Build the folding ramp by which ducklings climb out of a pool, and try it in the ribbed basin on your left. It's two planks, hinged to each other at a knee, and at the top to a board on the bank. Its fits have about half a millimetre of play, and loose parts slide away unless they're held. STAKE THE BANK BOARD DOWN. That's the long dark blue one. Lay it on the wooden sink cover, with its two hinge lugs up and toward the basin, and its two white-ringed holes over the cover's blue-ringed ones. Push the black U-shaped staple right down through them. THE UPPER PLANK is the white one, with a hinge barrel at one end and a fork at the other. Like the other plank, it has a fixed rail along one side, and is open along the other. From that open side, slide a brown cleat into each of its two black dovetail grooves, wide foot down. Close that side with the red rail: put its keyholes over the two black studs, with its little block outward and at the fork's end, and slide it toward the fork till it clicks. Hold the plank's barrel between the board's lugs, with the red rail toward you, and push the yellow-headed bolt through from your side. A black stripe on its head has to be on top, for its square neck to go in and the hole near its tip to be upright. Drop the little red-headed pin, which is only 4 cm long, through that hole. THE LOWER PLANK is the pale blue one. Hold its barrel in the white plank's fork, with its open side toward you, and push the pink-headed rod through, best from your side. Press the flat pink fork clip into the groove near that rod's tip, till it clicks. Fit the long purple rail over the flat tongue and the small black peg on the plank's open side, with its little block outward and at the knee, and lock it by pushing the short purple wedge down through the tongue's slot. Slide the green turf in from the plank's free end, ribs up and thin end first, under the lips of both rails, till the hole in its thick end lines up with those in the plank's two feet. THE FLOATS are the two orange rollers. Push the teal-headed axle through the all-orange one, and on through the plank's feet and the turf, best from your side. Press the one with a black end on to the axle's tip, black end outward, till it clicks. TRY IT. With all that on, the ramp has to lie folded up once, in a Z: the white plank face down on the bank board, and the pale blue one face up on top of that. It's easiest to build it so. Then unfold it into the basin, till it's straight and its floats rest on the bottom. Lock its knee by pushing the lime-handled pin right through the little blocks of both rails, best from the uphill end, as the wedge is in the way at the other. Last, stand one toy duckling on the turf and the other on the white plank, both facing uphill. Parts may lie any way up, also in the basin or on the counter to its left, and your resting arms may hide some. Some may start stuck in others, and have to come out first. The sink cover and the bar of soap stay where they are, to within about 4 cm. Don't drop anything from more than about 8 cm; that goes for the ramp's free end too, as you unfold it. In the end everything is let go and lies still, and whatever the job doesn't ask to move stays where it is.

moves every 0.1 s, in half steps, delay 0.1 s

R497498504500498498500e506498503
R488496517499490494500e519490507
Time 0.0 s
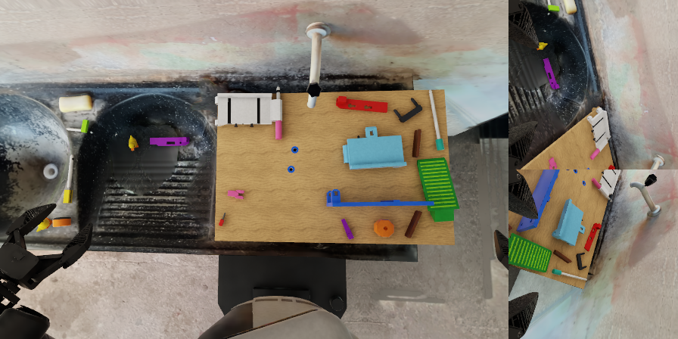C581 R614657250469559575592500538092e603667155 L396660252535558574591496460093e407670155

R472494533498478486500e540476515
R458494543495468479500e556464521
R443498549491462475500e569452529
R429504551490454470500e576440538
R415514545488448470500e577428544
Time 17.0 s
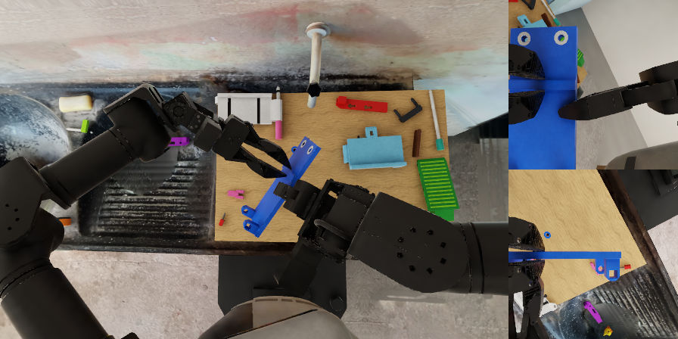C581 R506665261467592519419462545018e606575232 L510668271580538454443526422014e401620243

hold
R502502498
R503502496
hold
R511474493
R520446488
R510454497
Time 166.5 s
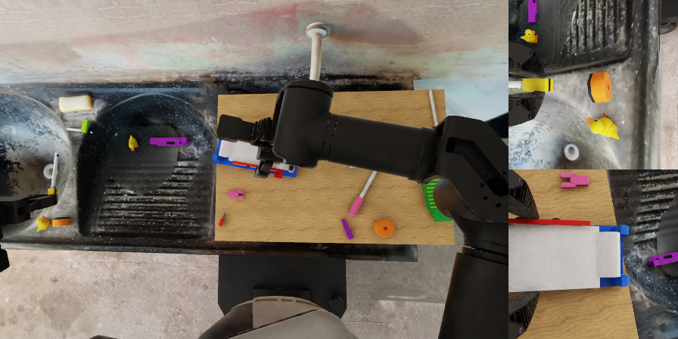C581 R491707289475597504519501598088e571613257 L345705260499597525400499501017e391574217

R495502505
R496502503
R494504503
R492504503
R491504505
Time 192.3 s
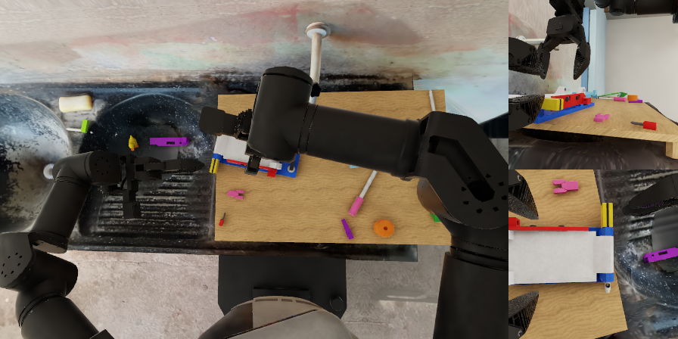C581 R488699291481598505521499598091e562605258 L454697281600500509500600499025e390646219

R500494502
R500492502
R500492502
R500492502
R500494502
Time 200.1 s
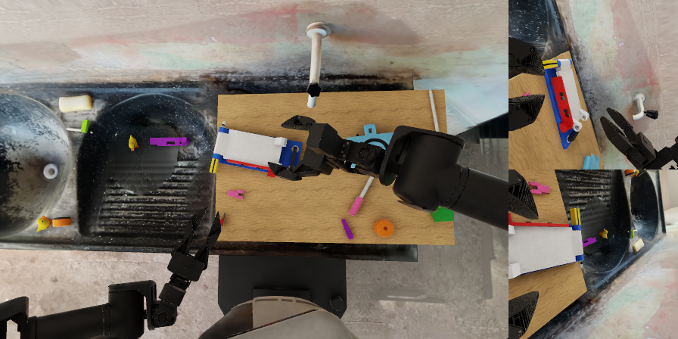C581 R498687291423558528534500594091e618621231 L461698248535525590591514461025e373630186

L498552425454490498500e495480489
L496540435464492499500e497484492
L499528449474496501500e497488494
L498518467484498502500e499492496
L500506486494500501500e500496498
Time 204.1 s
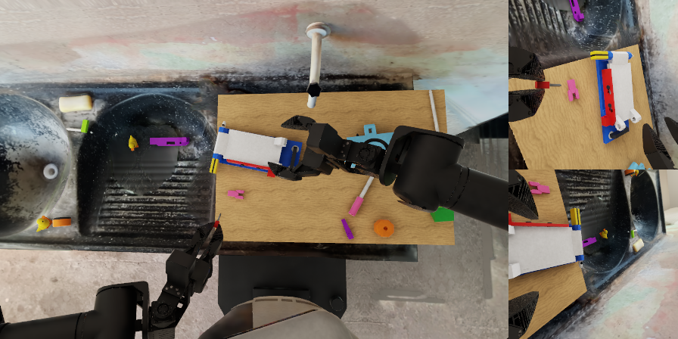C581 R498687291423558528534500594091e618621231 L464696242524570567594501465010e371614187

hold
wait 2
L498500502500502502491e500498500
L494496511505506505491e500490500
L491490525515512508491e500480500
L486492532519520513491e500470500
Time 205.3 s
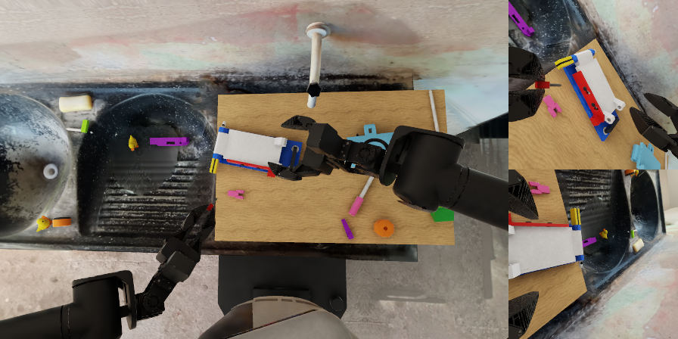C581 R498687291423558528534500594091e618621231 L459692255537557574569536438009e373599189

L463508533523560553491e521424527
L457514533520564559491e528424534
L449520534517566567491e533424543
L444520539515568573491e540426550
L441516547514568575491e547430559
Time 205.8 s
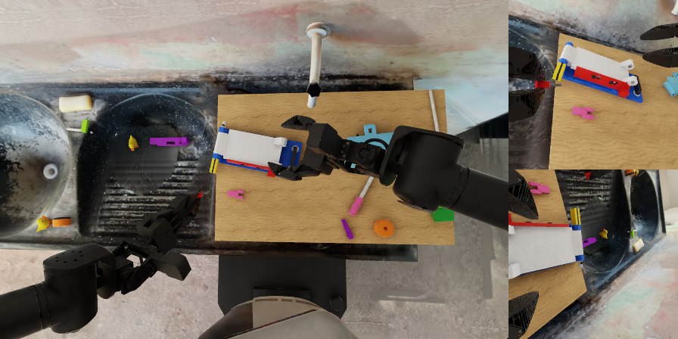C581 R498687291423558528534500594091e618621231 L450696262544569558494567426009e380581198

L444508559516566575491e554438564
L450500572516564575491e560446568
L468488587519562573491e563456571
L487478597523558570491e565464571
L513468601526554562491e567474571
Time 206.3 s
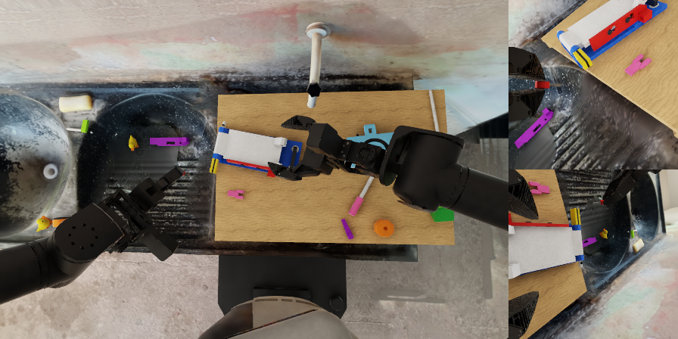C581 R498687291423558528534500594091e618621231 L439695281522583551419544463009e395568214

L539464600525550554491e568482567
L560460595526546546491e565488561
L578458585527542538491e561494554
L586460570527536528491e554500547
L586464554523530521491e547502539
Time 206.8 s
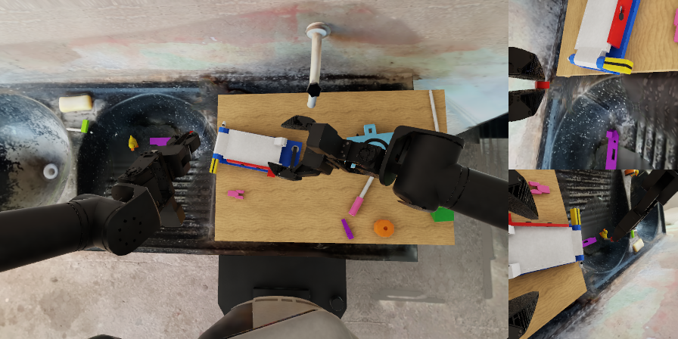C581 R498687291423558528534500594091e618621231 L454685303512576563401510507009e409564229

L573472540518524515491e538504531
L559478528513518510491e529502522
L534486517509510505491e517502512
L515494508e507502505
hold
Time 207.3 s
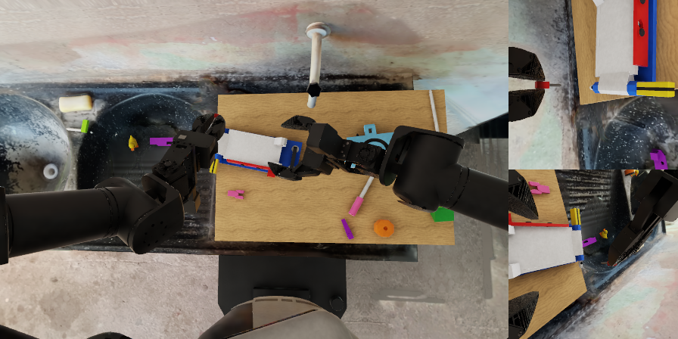C581 R498687291423558528534500594091e618621231 L466681309516571569402501521009e416565234

L497498504
L497498504
L497498504
L498498502
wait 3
L497524504e504518519
L500574502e510558550
L499592494e511570558
L498560488e506542531
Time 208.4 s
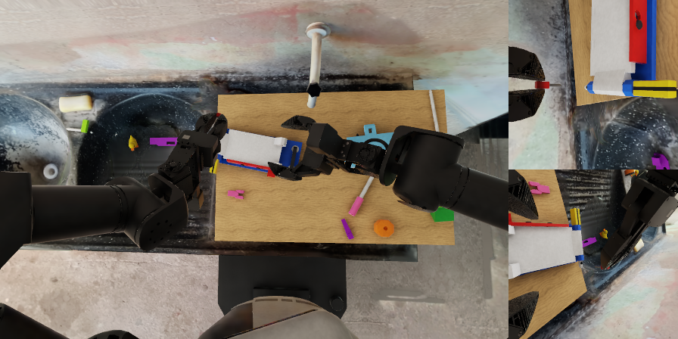C581 R498687291423558528534500594091e618621231 L466688310516569570402501521010e417570239

L499518496
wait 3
L500502500
L500504500
L500506502502498500491
L498506502
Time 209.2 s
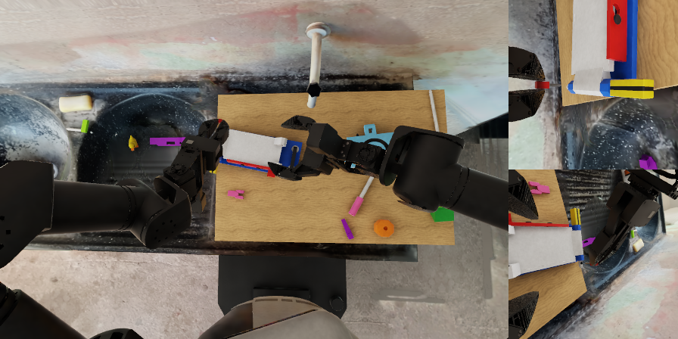C581 R498687291423558528534500594091e618621231 L466693309515570570402500520010e418576243

L500508498502500498491
L500504500
L498508498
L498506500
L498506500
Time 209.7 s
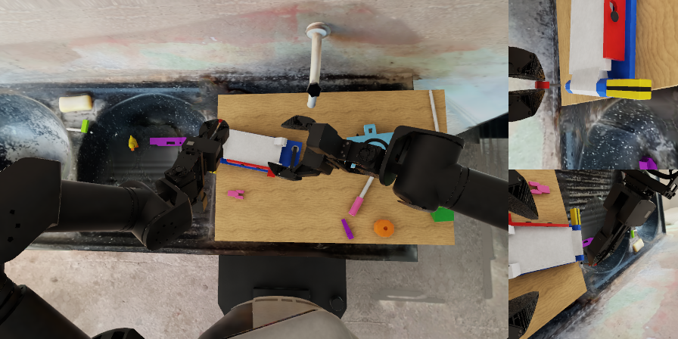C581 R498687291423558528534500594091e618621231 L466695309516569571402501521010e418577244

L500504500
L500504500502500500491
L500504502
L498508498
L500506500
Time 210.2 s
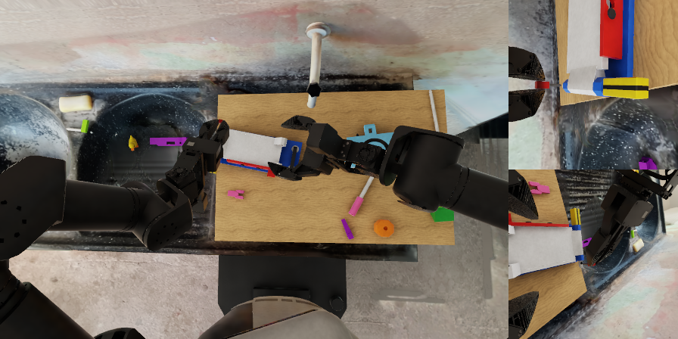C581 R498687291423558528534500594091e618621231 L466696309515568571402501520010e419579245

L500506500
L500504500
L500504500
L500504500
L500504500
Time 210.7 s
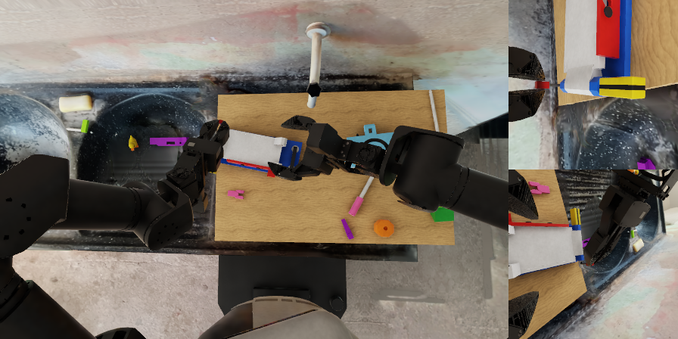C581 R498687291423558528534500594091e618621231 L466697309515568572402501520010e419580246

L500506500
L500500500
L500500500
hold
hold
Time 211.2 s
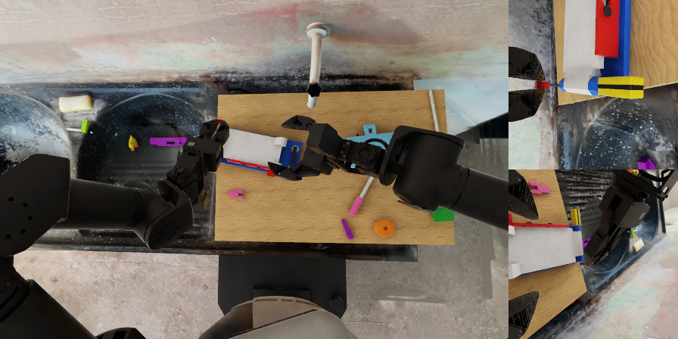C581 R498687291423558528534500594091e618621231 L466697310515568572402501520010e419580246

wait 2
L504500499
L504502499
L502504498
L500506498
L500506500
L500506500
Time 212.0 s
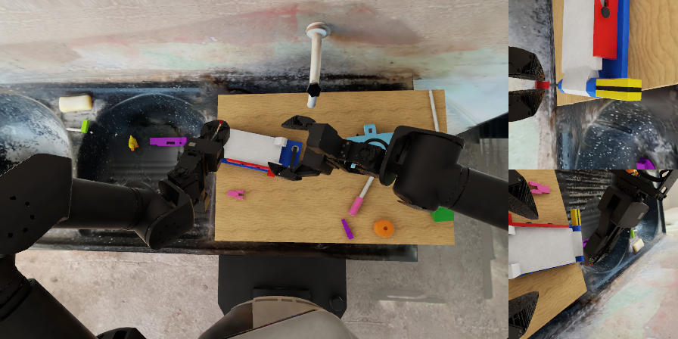C581 R498687291423558528534500594091e618621231 L466698309515568571402501520010e419580246

L500504500
L500504500
L500506500
L500506500
L500506500
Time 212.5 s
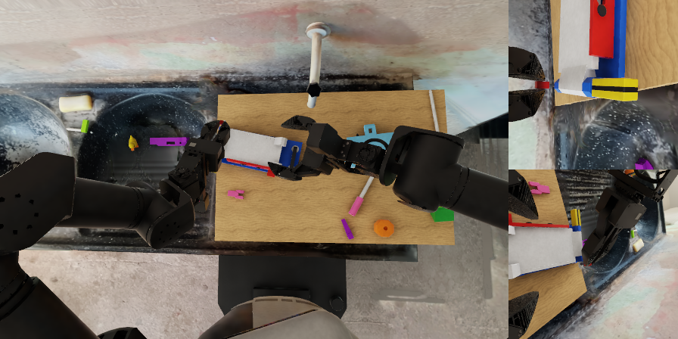C581 R498687291423558528534500594091e618621231 L466699310515568571402501520010e419581247

L500506500
L500504500
L502504500
L502504500
L500506498
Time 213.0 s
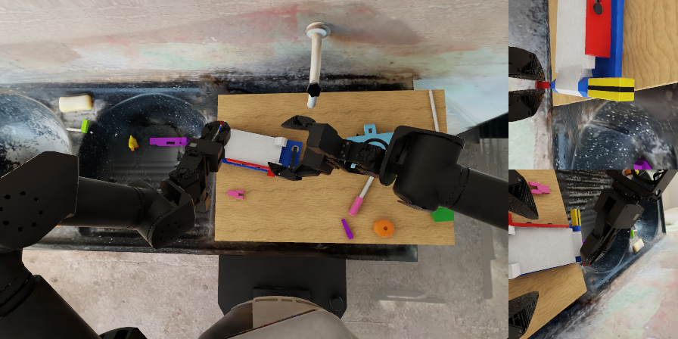C581 R498687291423558528534500594091e618621231 L466700310515568571402501520010e420582247

L500506498
L500506500
L500506500
L500502498
L502500498
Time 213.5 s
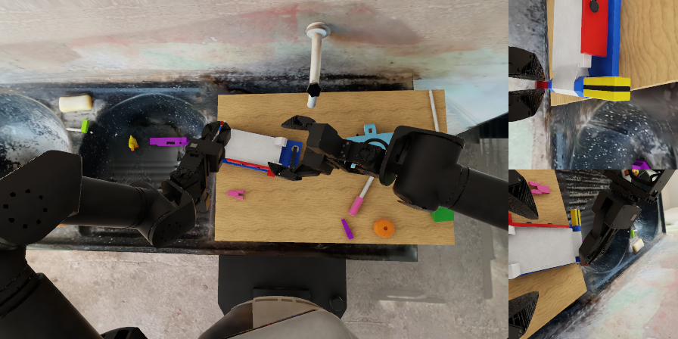C581 R498687291423558528534500594091e618621231 L466701310515568571402501520010e420583248

hold
hold
L500500500502500500514
L500500500500500500509
L500502498500500500507
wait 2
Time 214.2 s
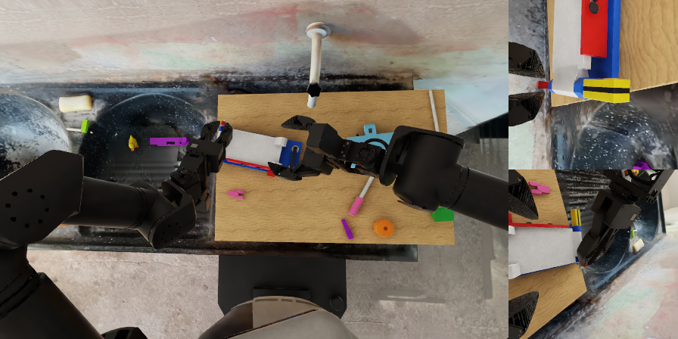C581 R498687291423558528534500594091e618621231 L466701310516568572402501521018e420583248

hold
hold
L500476500
L500450500
L501424504
L503412504
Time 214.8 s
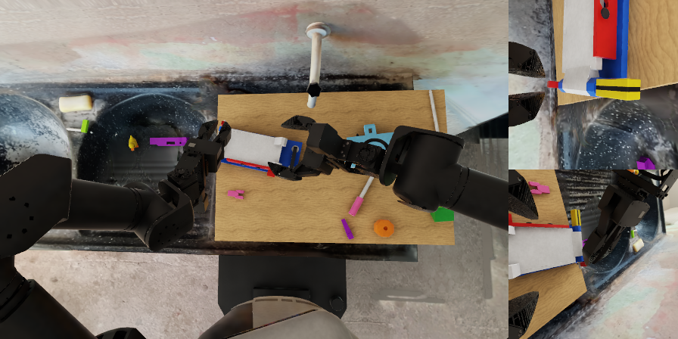C581 R498687291423558528534500594091e618621231 L466693309515569571402500520018e419578245

L505440505
L505476505
hold
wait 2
R501504494500498498500e500498500
R511514481504488488500e499484504
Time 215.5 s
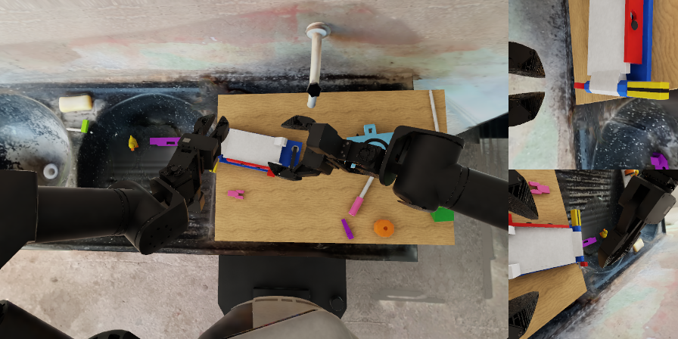C581 R498687291423558527534500594091e618620231 L466686310515568572402500520018e417571240

R527530465503474476500e497466510
R552540458503466464500e494448511
R584546461502464452500e492434511
R617544467501464444500e493424507
R648534481500470437500e494418499
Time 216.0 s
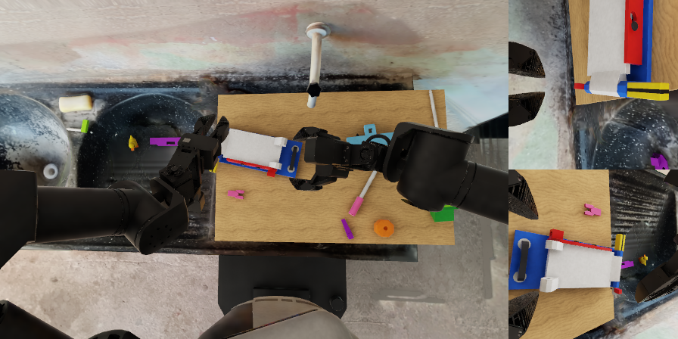C581 R516698281443582507503493600091e617608233 L466686310515568572402500520018e417571239

R672518494500478436500e495416491
R681496504498486439500e496418483
R677476507497494443500e497426479
R654464510498500451500e497436477
R618464507501502464500e497452479
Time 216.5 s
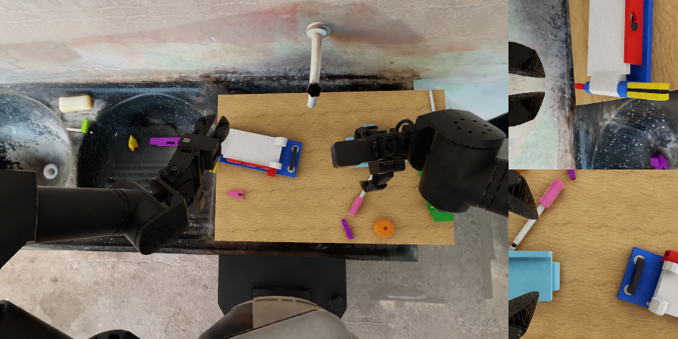C581 R560696280491600500489499599091e616591230 L466686310515568572402500520018e417571239

R572476505501504480500e500470486
R528490500499502492500e499488494
R508498501
hold
hold
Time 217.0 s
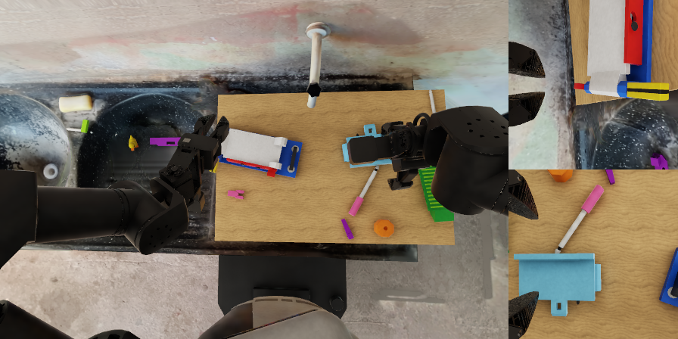C581 R568693281500600500490500599091e616585228 L466686310515568572402500520018e417571239

hold
R502500500500500500460
R502500500500500500460
R500500500500500500460
R500500500500500500460
R500500500500500500471
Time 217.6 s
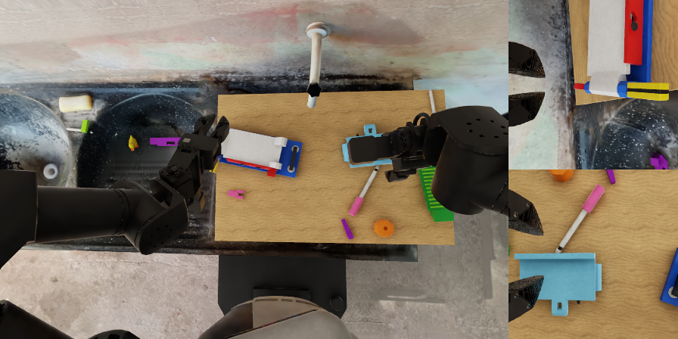C581 R569693281501600500490500599043e616585228 L466686310515568572402500520018e417571239

R500500500500500500482
R500500500500500500493
hold
hold
hold
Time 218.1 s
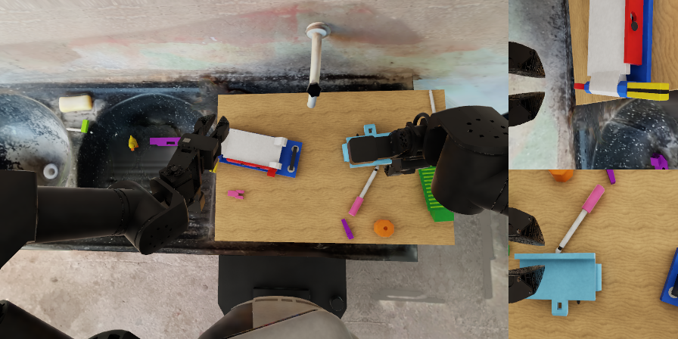C581 R569693281501600500490500599026e615586229 L466686310515568572402500520018e417571239

hold
R496512499
R494524499
R490528499
R490526499
R492528499
R494530499
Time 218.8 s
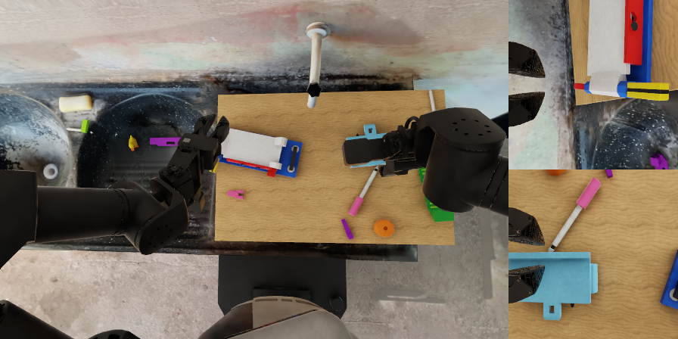C581 R567699281501600500490500599026e614588231 L466686310515568572402500520018e417571239

R496520499
R498516500
R498520502
R498514500
R496504497
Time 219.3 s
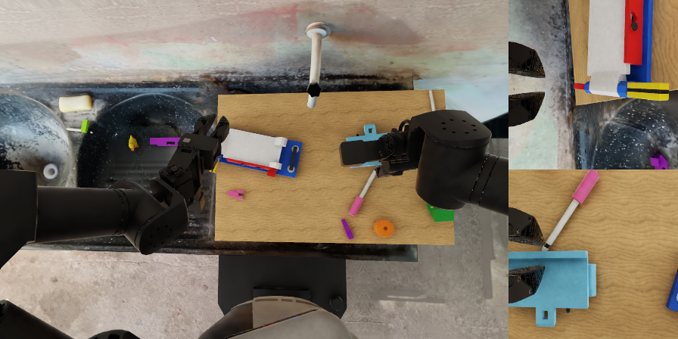C581 R567705281501600500490500600026e613590233 L466686310515568572402500520018e417571239

R496500499502498500474
R496500499502500500474
R498500500500500500483
R498500502500500500491
R498500502500500500491
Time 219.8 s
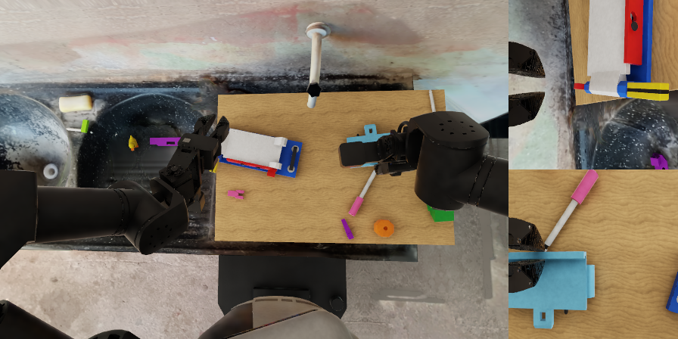C581 R567705281501600500490500600009e613590233 L466686310515568572402500520018e417571239

R498500500500500502491
R500488500
R500478500
R500456502
R500440502
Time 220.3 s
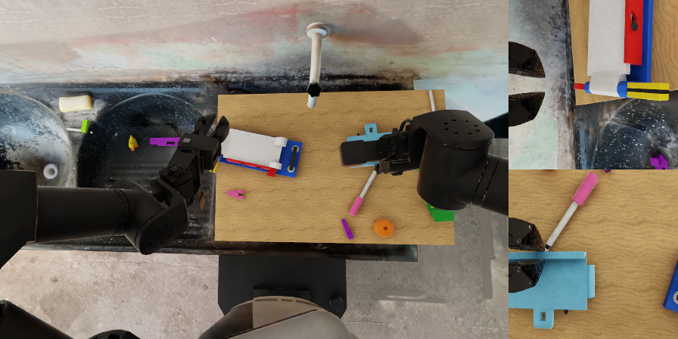C581 R566702280500600500490500600009e613589232 L466686310515568572402500520018e417571239

R501432504
R499430504
R499456504
R499484504
hold
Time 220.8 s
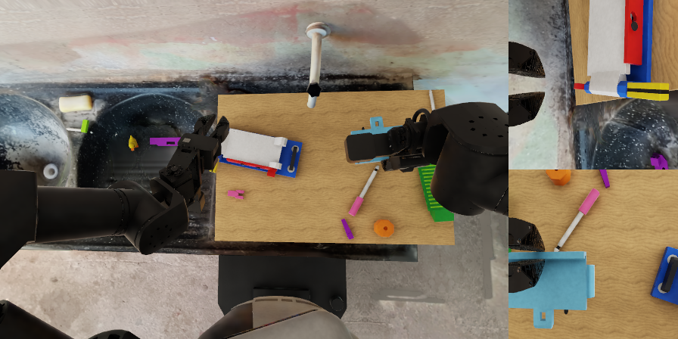C581 R566688281500600500490500599009e615583228 L466686310515568572402500520018e417571239

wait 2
L498500500496498499500e499496496
L494502497490494501500e497490490
L495496495484492502500e496482483
L502494484474490499500e495476477
L520484474471490494500e493472473
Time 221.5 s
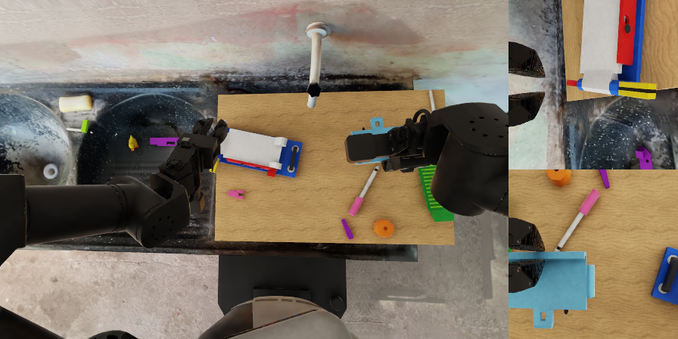C581 R566688281500600500490500600009e615583228 L465688307511576564401501515018e417569237

L537472463471492490500e493474473
L550466454472494486500e493476473
L552466458476498485500e495480477
L538472475485500490500e498486486
L515484492495500495500e499494494
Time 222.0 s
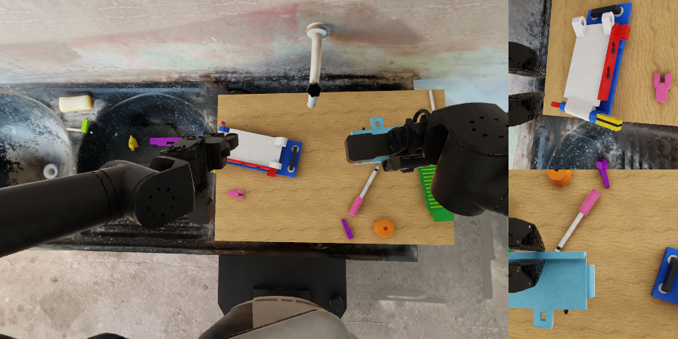C581 R566688281500600500490500600009e615583228 L473683296515589544401513508018e415563232

L504494499
hold
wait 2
L502502498498496500500e502502502
L504506501494490501500e502510512
L512512504486484502500e503524525
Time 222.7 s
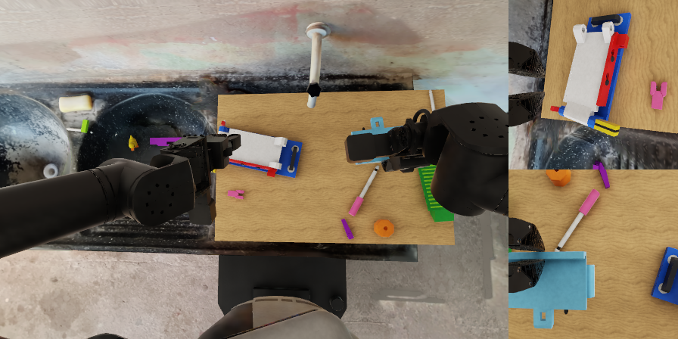C581 R566688281500600500490500600009e615583228 L475682296514590542401514504018e415564233

L522516499478478499500e503536535
L537514493470474498500e503546541
L552510477460472495500e504558545
L569500465453472490500e504566547
L579486452448476485500e502572545
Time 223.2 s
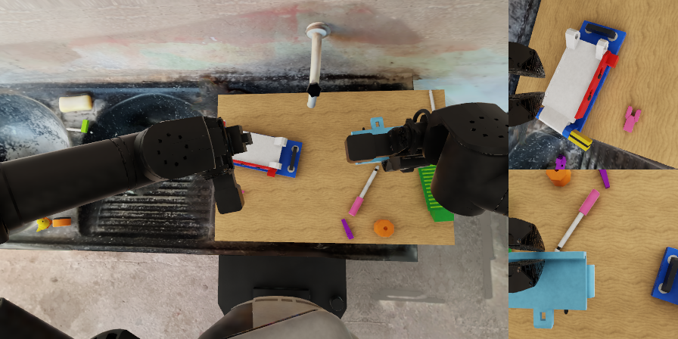C581 R566688281500600500490500600009e615583228 L483685290508599514404512476018e416576241

L586466447444480481500e501574538
L586446445443484476500e502576534
L579430450443490472500e500576528
L564420460448494469500e499572522
L548418476456496470500e498562516
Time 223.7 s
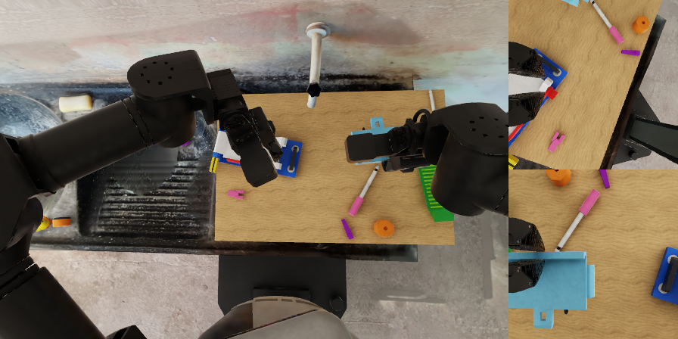C581 R566688281500600500490500600009e615583228 L502671276529589465410512458018e416593249

L530426486463498473500e499552510
L519442492475500477500e499540506
L508466499486500486500e497524504
L504486501495500493500e500510502
L502496498
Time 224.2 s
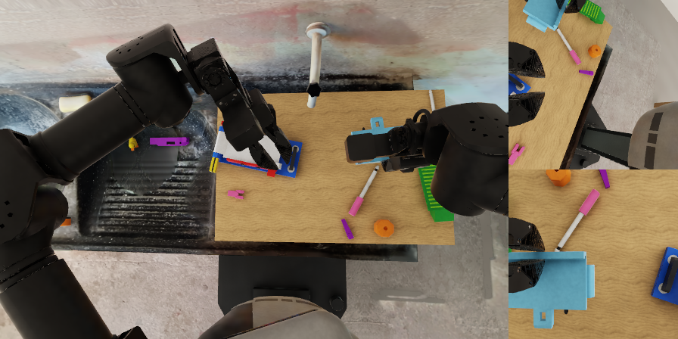C581 R566688281500600500490500600009e615583228 L506659274542575449413518455018e416602251

L502498498
hold
hold
L503498496
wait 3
R492498503502496500491e498500502
R471492506504484503491e497500504
R438484508505466507491e493502509
R411476502505452511491e490504513
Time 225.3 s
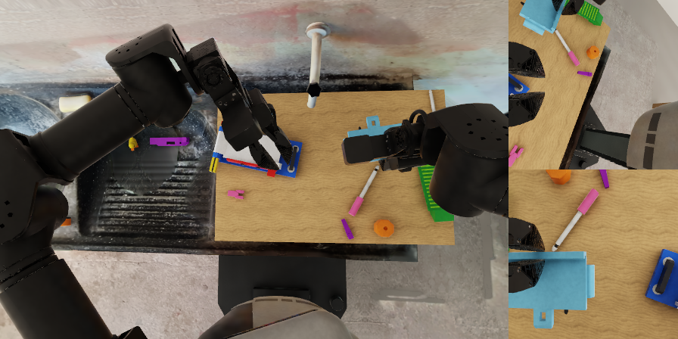C581 R561687282498600502479497598009e614584229 L506659274542575449413518455018e416602251

R396470494507440511491e488506515
R391464486509430507491e487506519
R395462472510424503491e485508520
R406462465510420499491e485510520
R422464462513420494491e485510520
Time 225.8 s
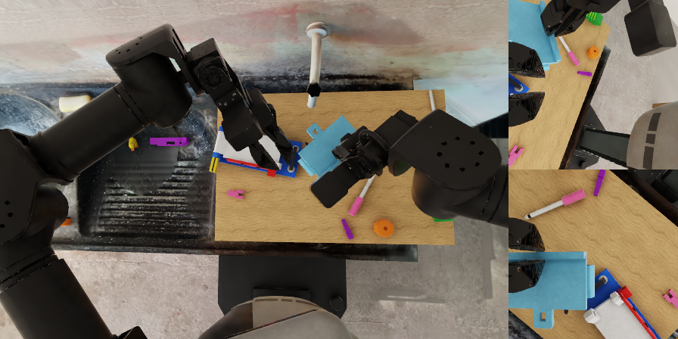C581 R538678278491599505430490571009e612585232 L506659274542575449413518455018e416602251

R438468464517424490491e485510518
R454472468518430488491e488510517
R469476476518440486491e488510515
R480480485518450486491e490508513
R487484490513462490491e493508509
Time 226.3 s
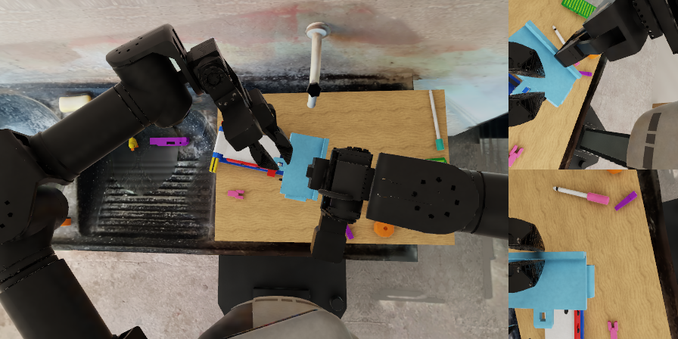C581 R526670271497598518401495511009e609587236 L506659274542575449413518455018e416602251

R493490495507478495491e495506505
R494496497502492498491e497502504
hold
hold
hold
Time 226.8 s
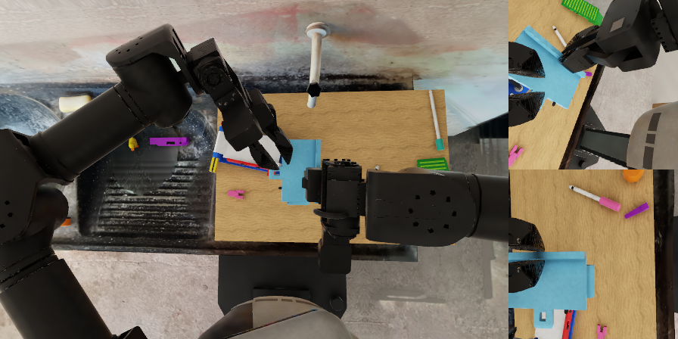C581 R525669270498598521400497501009e605588239 L506659274542575449413518455018e416602251

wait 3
R485498494507482493491e482498514
R450494483519442478491e444496541
R421490471526414469491e414498559
R428488478523430477491e423502546
R465494491511470491491e465504520
R492498499
